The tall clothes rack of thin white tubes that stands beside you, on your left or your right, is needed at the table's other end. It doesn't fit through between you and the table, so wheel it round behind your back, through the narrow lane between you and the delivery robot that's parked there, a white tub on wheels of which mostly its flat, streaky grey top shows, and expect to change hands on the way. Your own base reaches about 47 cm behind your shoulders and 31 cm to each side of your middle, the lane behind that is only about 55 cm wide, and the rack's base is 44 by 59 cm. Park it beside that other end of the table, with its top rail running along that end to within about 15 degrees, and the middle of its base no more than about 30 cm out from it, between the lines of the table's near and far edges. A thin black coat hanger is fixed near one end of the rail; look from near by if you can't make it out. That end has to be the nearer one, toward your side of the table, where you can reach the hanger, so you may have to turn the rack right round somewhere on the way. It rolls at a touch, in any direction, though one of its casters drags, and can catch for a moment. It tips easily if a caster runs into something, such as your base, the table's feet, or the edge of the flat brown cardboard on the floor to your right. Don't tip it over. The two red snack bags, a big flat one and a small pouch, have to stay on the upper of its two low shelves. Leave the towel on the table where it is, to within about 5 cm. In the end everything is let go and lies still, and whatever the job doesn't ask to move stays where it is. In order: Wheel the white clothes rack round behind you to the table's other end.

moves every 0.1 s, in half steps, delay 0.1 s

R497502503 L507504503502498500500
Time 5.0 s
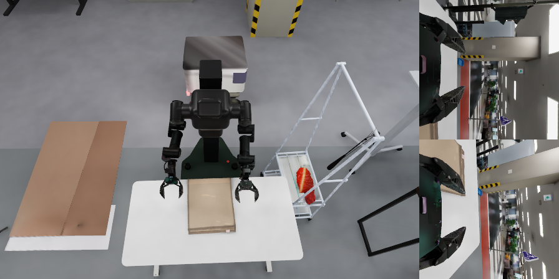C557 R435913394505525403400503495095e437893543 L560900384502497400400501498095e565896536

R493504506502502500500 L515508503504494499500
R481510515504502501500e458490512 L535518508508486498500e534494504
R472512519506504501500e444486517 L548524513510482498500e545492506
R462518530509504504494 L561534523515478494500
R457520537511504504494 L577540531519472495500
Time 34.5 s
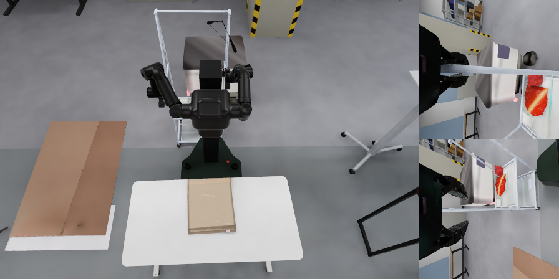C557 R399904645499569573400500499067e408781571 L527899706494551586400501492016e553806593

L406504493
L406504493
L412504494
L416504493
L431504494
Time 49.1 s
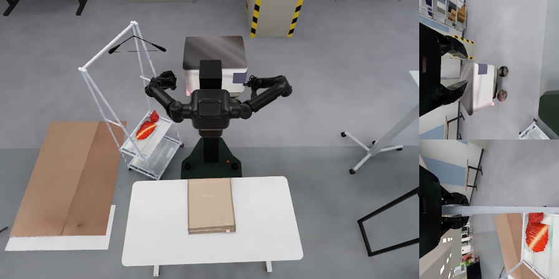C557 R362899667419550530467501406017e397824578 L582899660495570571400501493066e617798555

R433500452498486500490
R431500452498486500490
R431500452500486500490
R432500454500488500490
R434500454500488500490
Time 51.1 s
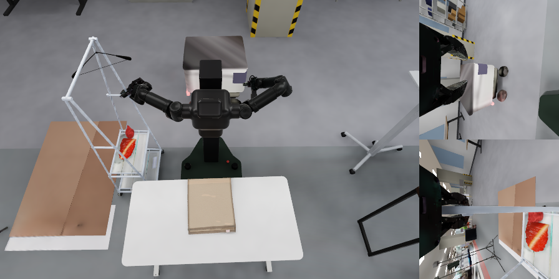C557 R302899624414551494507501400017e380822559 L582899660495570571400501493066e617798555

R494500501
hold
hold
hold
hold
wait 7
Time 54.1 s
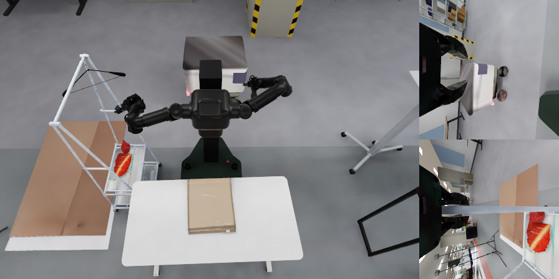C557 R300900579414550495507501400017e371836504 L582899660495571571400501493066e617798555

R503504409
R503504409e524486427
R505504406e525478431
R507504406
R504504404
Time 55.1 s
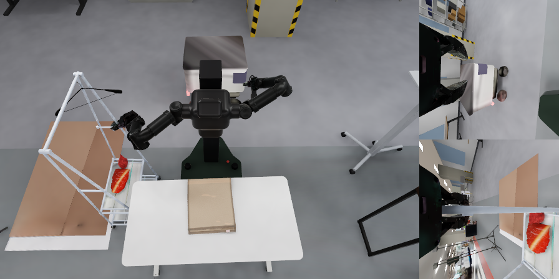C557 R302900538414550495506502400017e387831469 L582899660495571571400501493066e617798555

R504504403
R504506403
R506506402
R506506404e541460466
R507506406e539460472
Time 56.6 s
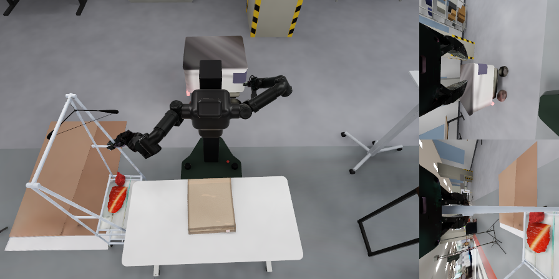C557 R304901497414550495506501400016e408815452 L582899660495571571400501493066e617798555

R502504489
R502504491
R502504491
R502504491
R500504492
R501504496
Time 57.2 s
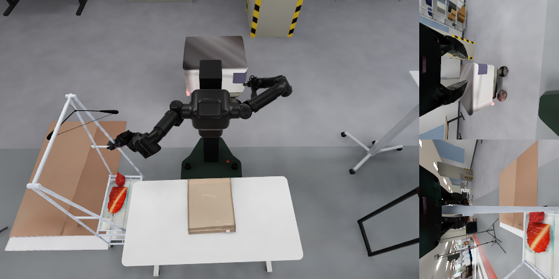C557 R304901496414550494507501400016e408815452 L582899660495571571400501493066e617798555

R501504498
R502504500
R502504500
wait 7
R502504500500502500532
R502504500500502500532
R500500500500500500528
R495490505502500501513
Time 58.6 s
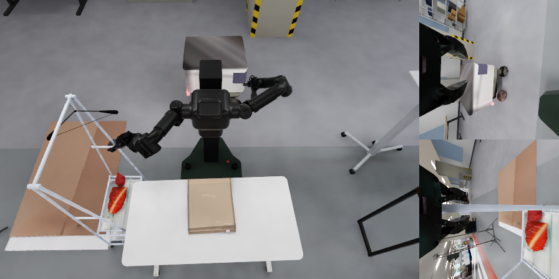C557 R305902495414551493508500400039e408815452 L582899660495571571400501493066e617798555

R495492505502502501505
R497496505
hold
hold
R513494501500500500516
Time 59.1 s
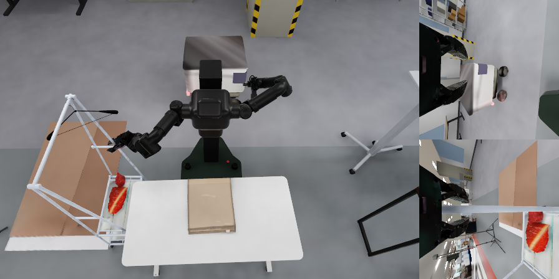C557 R305901495414551494507501400047e408815452 L582899660495571571400501493066e617798555

R525490502500500498516
R561484506500498498516
R588480508500498498509
R613496510501500487505e530442497
R623506508502500481500e520428508
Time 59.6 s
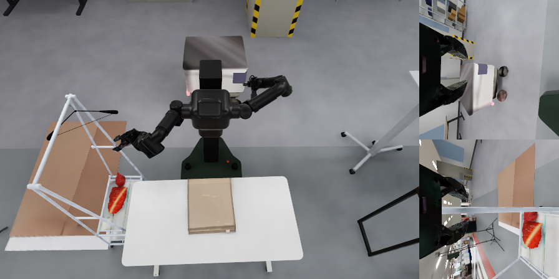C557 R318898497415552494508501400065e414810450 L582899660495571571400501493066e617798555

R610522505499500478500
R593536503500500473500
R570536502500500475500e490458519
R553528500500502482500e481460523
R537522500497502488500
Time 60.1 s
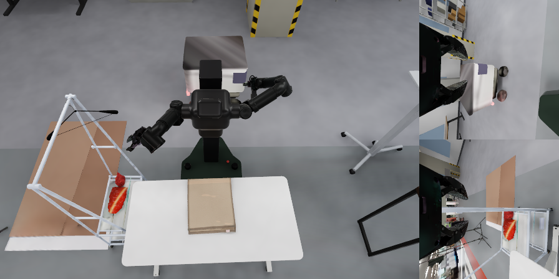C557 R340904499426567495508501400066e416798452 L582899660495571571400501493066e617798555

R524516498498500492500
R513508501
R506504501e492490508
R504504499e492492508
R504504499
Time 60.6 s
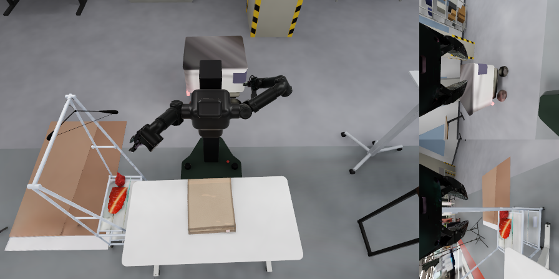C557 R344906499429570494508500400066e414795454 L582899660495571571400501493066e617798555

R504502499
R504502499
hold
hold
hold
hold
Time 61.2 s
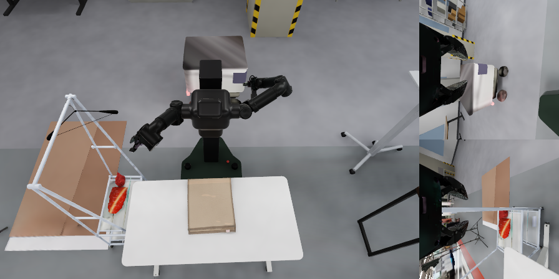C557 R344906499429571494508500400066e414795454 L582899660495571571400501493066e617798555

hold
hold
hold
hold
hold
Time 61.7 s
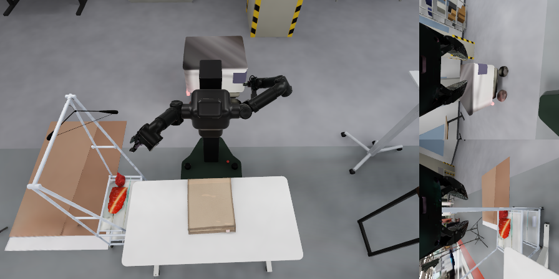C557 R344906499429571494508500400066e414795454 L582899660495571571400501493066e617798555

hold
hold
hold
hold
hold
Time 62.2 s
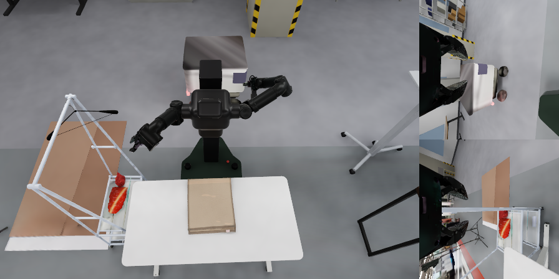C557 R344906499429571494508500400066e414795454 L582899660495571571400501493066e617798555

done
